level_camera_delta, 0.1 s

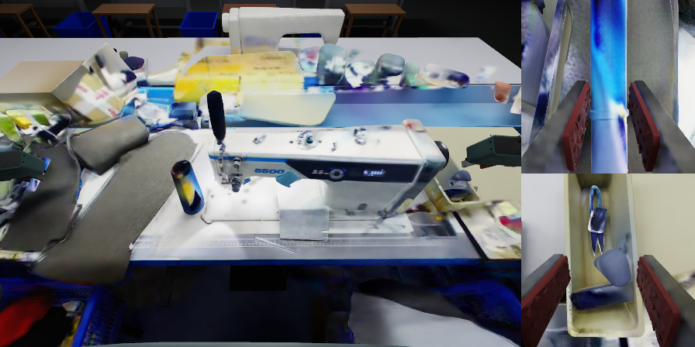R 579 494 446, 3 89 46, 100 1 -8, 38. L -653 561 449, -8 91 41, 98 0 19, 21. Base. Camera 656, 0 77 64, 100 0 0

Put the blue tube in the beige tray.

R500500500500500500499 L447491498499514500479
